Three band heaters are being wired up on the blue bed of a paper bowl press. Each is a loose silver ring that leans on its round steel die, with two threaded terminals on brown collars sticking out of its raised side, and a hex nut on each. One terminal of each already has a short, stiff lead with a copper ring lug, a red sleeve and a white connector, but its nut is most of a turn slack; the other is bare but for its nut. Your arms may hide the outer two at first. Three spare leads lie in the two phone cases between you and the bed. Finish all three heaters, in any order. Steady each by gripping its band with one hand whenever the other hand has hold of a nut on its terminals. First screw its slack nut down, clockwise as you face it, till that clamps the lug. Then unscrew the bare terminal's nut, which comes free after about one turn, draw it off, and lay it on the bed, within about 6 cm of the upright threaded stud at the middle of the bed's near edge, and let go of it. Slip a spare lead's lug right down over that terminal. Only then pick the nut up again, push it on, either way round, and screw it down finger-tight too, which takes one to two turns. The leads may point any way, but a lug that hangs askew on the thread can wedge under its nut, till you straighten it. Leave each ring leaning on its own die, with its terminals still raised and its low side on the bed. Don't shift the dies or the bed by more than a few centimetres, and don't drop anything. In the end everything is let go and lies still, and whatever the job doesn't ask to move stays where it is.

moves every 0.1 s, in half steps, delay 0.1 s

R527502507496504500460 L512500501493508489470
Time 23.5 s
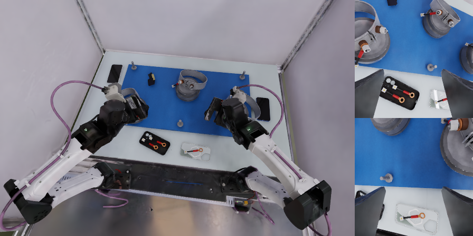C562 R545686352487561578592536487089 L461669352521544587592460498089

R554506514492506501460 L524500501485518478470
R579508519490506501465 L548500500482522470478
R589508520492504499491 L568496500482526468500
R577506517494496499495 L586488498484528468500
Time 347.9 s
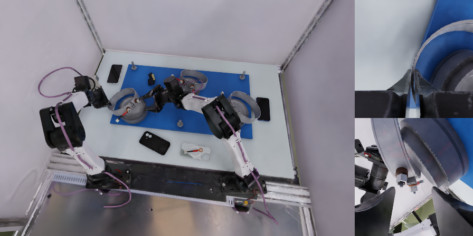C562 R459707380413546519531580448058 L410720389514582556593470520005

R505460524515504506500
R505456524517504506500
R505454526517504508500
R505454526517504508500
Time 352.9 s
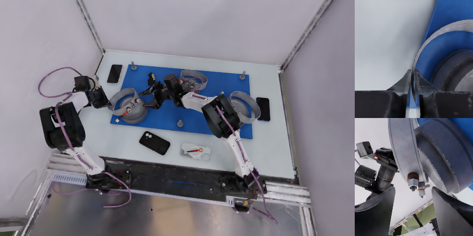C562 R458704385413542524527583452058 L410720389514582556593470520005

R478504499
R478502499
R478502499
R482504498
R488502497
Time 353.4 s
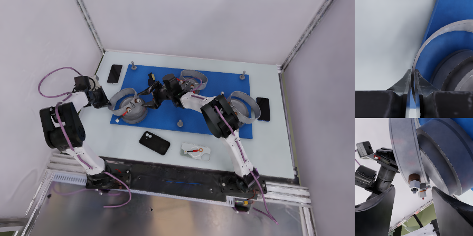C562 R456704385412542523527583452058 L410720389514582556593470520005

R496500500
R499494506
R501492506
R500494504
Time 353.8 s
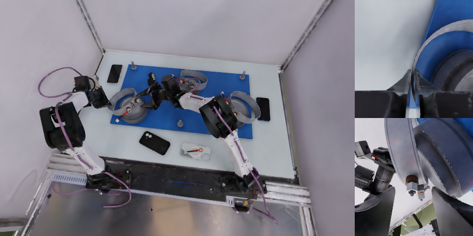C562 R455704385412541523527584452058 L410720389514582556593470520005

hold
hold
hold
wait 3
R502502498502500500460
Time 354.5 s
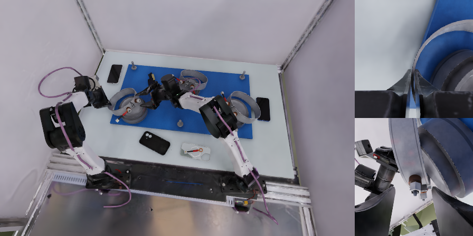C562 R455704385412541523526584453058 L410720389514582556593470520005

R502502496506498497460
R502504496506498497460
R502504496504498498480
R502500498504498500485
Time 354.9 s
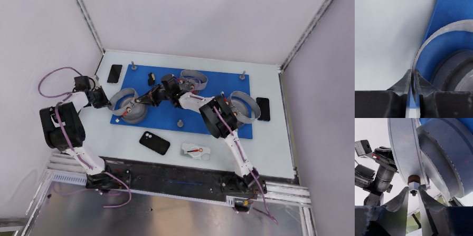C562 R455704385412541523527584453015 L410720389514582556593470520005

R502500498504498500486
R502500498520492496486
R502500498533486492490
R500498498551478486490
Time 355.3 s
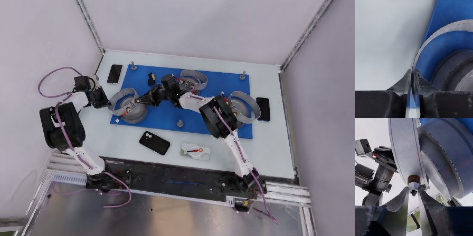C562 R455704385412540524529587459015 L410720389514582556593470520005

R502498500564472482490
R502498498574468477490
R502498500578466477490
R502498498580464474490
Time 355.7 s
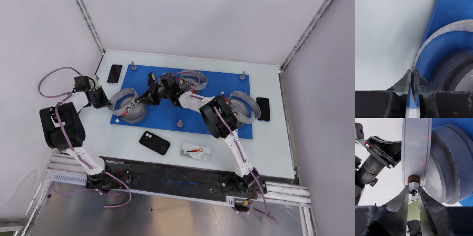C562 R455703385411539524538592491015 L410720389514582556593470520005

R502500496581464472490
R502500496581464472490
R504500498583466472490
R503500496583466470490
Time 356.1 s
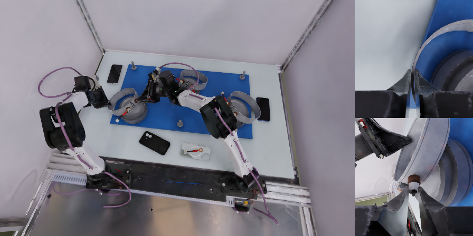C562 R454703385410537523543584533015 L410720389514582556593470520005

R505502495583466470490
R505502495587466467490
R505502495593464467490
R506504497591466467490
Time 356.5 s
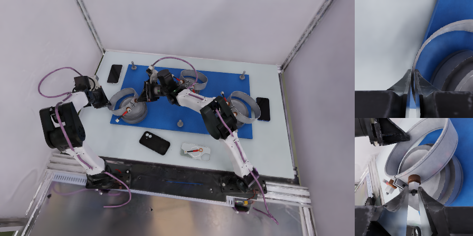C562 R454702385410537522541561567015 L410720389514582556593470520005

R506504497587468469490
R508504497585468470490
R510504497585470470490
R510506497589468469490
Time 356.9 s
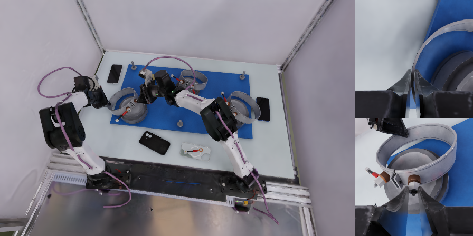C562 R453702384410538522534529590016 L410720389514581556593470521005

R510504497593464469490
R510504499591466469490
R510506499587468471490
R510506499587468471490
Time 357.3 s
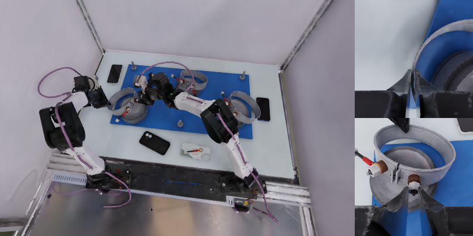C562 R453701383410538521517486598016 L410720389514581556593470521005

R512504501587470471490
R512504501589468471490
R510504501591466471490
R510502503589466471490
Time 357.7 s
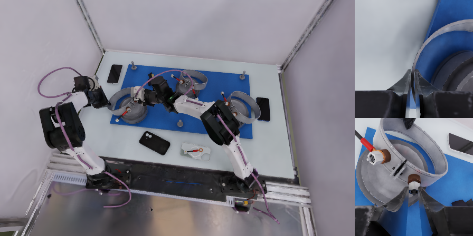C562 R453702383410539521495445583016 L409720389513582556593470521005

R510502503587468473490
R510502503585470474490
R510500503585470474490
R510500503589468473490
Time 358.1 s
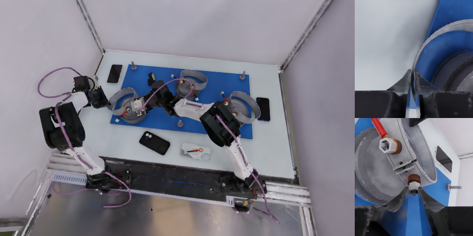C562 R453702382410539520480423561016 L409720389513582556593470521005

R510500503593468473490
R510498503591468473490
R508498503588470475490
R510500499576474477490
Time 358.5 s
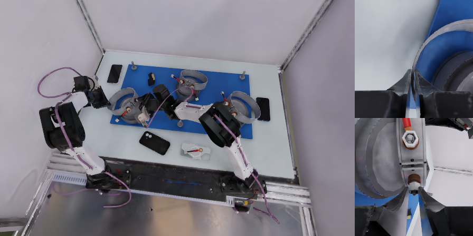C562 R453703382411540521463408515016 L409720389513582556593470521005

R511502495566478482490
R509502493550482484490
R509500495537488488490
R507500495519494492490
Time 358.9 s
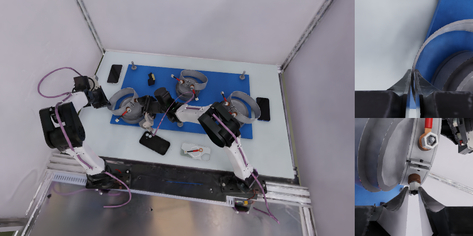C562 R454703381411540523457410491016 L409720389513581556593470521005

R507500495509498495490
R507498495
R507498495
R506498497
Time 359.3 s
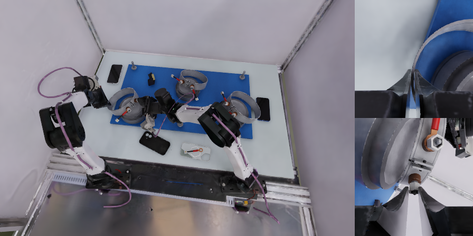C562 R454704381411540523456411486016 L409720389514581556593470521005

R506498497
R506498497
R505498495
R503498496
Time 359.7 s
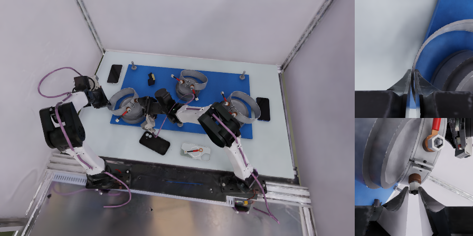C562 R454704381412540524456411485016 L410720389514582556593470520005

hold
hold
hold
L496500500
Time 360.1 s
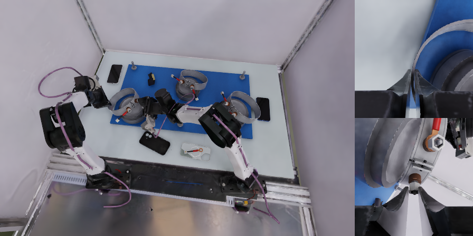C562 R454703381412541524455412486016 L410720389515582556593470520005

L496500500
R498500500498500500540 L496498500
R500500500498500500540 L496500500
R502498504498500502538 L496500500
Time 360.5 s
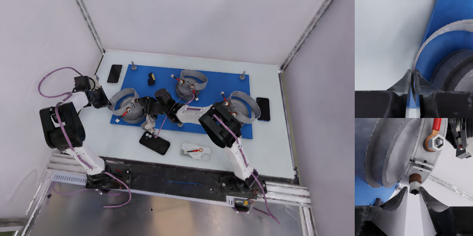C562 R455704381413542524454412488052 L410720389515582556593470520005

R505492507500500504506 L496500500
R507488505495502505500 L496500500
R510486503489506507500
R518482500475512511500
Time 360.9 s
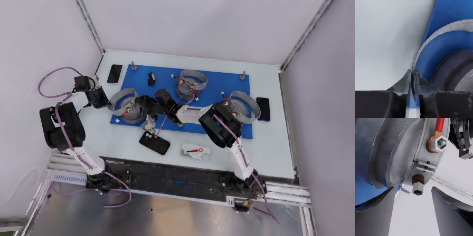C562 R455705380413543523454412491058 L410720389515582556593470520005

R524476499465516514500
R518476502434530524500
R511478507407542531500
R505486507385552536500
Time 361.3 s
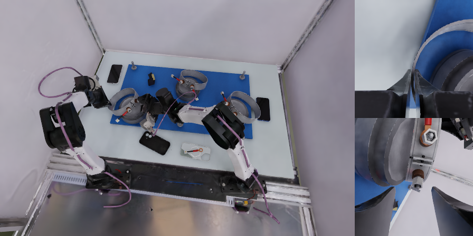C562 R458703379413543524461410519058 L410720389515582556593470520005

R501486510374558539500
R497478512370560544500
R498480514366562544500
R497486512364562544500
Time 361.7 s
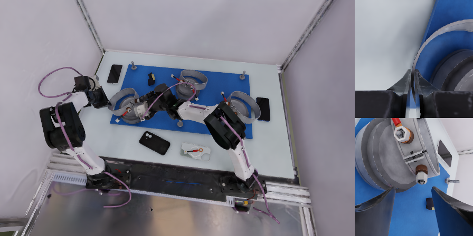C562 R459702380413543525489434574058 L410720389515582556593470520005

R495492509362560543500
R493502505360558543500
R490516501358556541500
R492530501356556541500
